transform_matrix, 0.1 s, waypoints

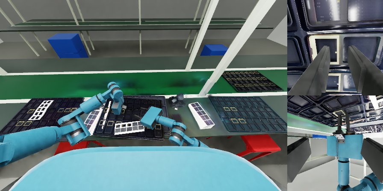R 440 28 160, 53 76 -37, -82 57 0, 67. L 514 189 56, 1 -1 -100, -99 11 -1, 23. Base. Head 0 48. Camera 63 2 770, 66 -1 -75, -1 -100 0
right matrix: -0.215 -0.819 0.531 0.440 -0.303 0.573 0.761 0.028 -0.928 0.002 -0.372 0.160; gripper: 0.067
left matrix: -0.112 -0.994 0.005 0.514 -0.994 0.112 -0.006 0.189 0.006 -0.006 -1.000 0.056; gripper: 0.023
base: 0.000 0.000 0.000
head: 0.000 0.837

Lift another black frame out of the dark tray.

right matrix: -0.223 -0.821 0.525 0.440 -0.303 0.570 0.764 0.028 -0.927 0.011 -0.376 0.161; gripper: 0.068
left matrix: -0.115 -0.993 0.003 0.514 -0.993 0.115 -0.004 0.193 0.004 -0.003 -1.000 0.046; gripper: 0.024
base: 0.000 0.000 -0.001
head: 0.000 0.831
